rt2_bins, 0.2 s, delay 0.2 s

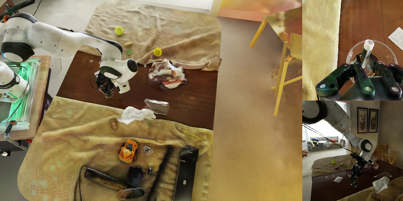R 553 -47 91, -54 14 -83, 24 97 0, 26. Camera 785 -743 1252, 3 46 -89, 100 -7 0

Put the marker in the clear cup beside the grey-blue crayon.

0 128 128 151 122 109 129 55
